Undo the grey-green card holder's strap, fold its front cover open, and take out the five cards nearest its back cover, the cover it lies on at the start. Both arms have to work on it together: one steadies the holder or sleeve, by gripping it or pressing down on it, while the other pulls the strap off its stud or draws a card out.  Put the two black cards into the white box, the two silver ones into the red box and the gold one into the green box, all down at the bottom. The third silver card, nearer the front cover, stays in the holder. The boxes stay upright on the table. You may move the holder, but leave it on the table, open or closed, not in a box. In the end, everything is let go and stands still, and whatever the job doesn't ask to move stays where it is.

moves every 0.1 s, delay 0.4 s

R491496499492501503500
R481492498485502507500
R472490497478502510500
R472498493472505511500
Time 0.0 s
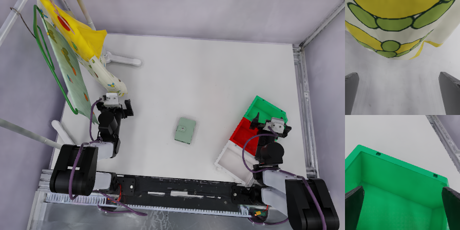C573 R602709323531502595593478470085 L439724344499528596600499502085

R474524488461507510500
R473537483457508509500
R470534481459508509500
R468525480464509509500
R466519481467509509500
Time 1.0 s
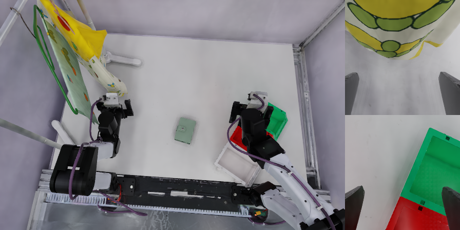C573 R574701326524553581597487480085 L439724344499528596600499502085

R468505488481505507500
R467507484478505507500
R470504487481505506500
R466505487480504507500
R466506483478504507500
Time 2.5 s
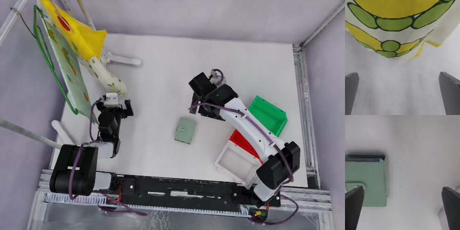C573 R534708324510596527597497475085 L439724344499528596600499502085

R485507486489502502500
R488506487490502501500
R489505488492502500500
R491504489492501500500
R492504489493501499500
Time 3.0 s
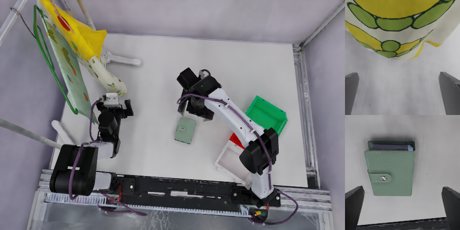C573 R523714324504599510596499473085 L439724344499528596600499502085

R493504490493501499500
R493504490493501499500
R495504490494501498500
R498502489495501498500
R500501489495501498500
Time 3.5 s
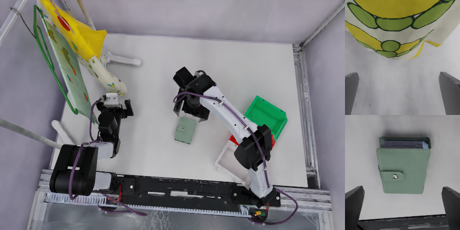C573 R518716323500600505596501472085 L439724344499528596600499502085

R501499490496500498500
R502499490496500497500
R502499491497500497500
R502500492497500498500
R501501494
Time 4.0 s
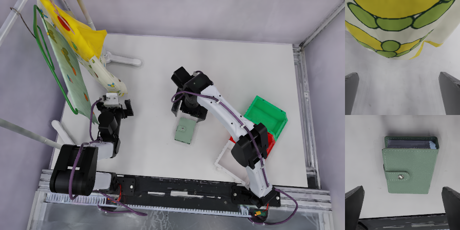C573 R516717323499600502596501472085 L439724344499528596600499502085

R501501497
R501501499
hold
hold
hold
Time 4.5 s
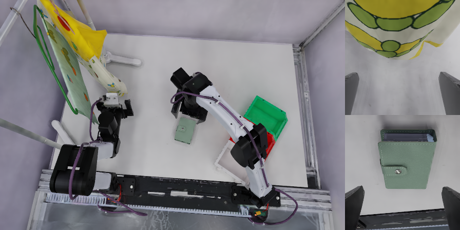C573 R516716321501600499596499472085 L439724344499528596600499502085

hold
R500508499
R500514498
R500519497
R499513499
R497508501503500502500
R497506501503500502500
R498507500503500502500
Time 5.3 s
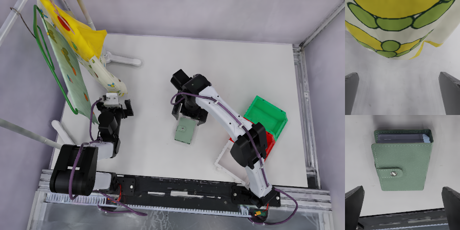C573 R517720320503600496596496472085 L439724344499528596600499502085

R498506500503500502500
R498505500503500502500
R498503501503499502500
R498501501503499502500
R498498501503499502500
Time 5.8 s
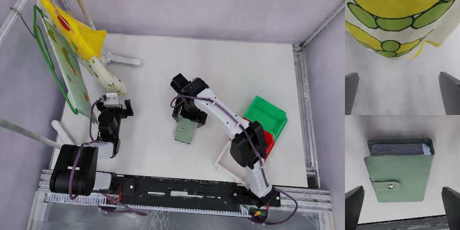C573 R518725319504600496596495472085 L439724344499528596600499502085

R499497500503500502500
R500496500
R500495500
R499493501503500502500
R499492501503500502500
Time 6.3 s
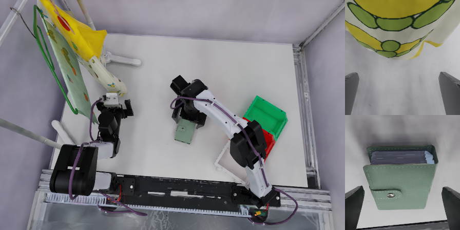C573 R517728319503600496596496472085 L439724344499528596600499502085

R499491501503500502500
R499492501
R500495501
hold
R501503500
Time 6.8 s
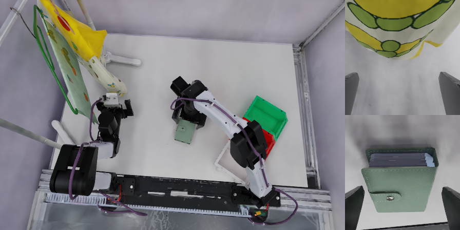C573 R517729318503600496596496472085 L439724344499528596600499502085

R501503500
R501503500
R501503500
R501503500
R501503500
R501503500
R501503500
R501503500
R500506500
R500510501499499499500
R499514501
R499517501
R500521500
R501522500
R500520500
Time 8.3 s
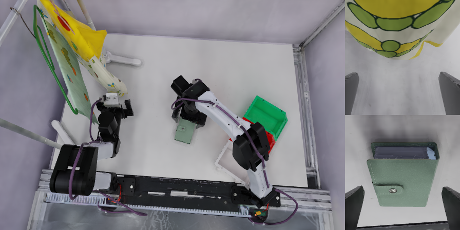C573 R517726319501600499596499472085 L439724344499528596600499502085

R500518501
R500518501
R500518500
R500518500
R500516500
